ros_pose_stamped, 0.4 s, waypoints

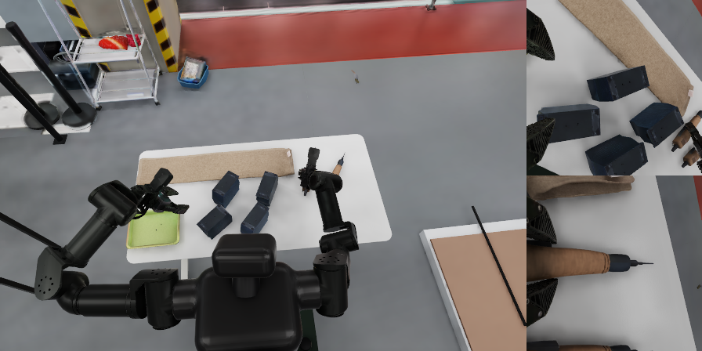R 636 -305 17, 55 -18 -82, -31 -95 0, 43. L 415 254 253, 35 -44 -83, -79 -62 0, 69. Camera -157 -48 1408, 50 -2 -87, -6 -100 -2
right_pose: {position: {x: 0.6364, y: -0.3052, z: 0.0169}, orientation: {x: 0.942, y: -0.147, z: 0.299, w: 0.048}}
right_gripper: {position: 0.0426}
left_pose: {position: {x: 0.4151, y: 0.2540, z: 0.2534}, orientation: {x: 0.860, y: -0.418, z: 0.263, w: 0.128}}
left_gripper: {position: 0.0692}

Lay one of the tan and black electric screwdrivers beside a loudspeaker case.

right_pose: {position: {x: 0.6244, y: -0.3163, z: 0.0542}, orientation: {x: 0.948, y: -0.109, z: 0.298, w: 0.035}}
right_gripper: {position: 0.0000}
left_pose: {position: {x: 0.4149, y: 0.2543, z: 0.2532}, orientation: {x: 0.859, y: -0.419, z: 0.263, w: 0.129}}
left_gripper: {position: 0.0695}
